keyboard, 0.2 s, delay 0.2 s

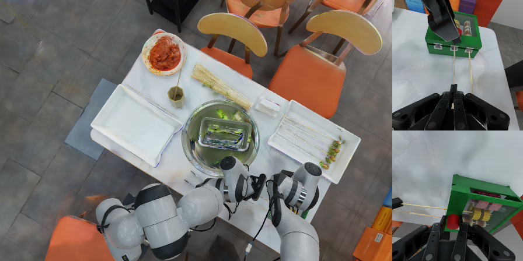R 397 1395 -167, -12 86 -49, 97 0 -23, 33. L 274 1427 -112, 44 80 -41, -45 -19 -87, 3. Camera 1475, 0 99 14, 100 0 0

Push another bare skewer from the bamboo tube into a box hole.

R> x1 L> d5 r1 s2 x3
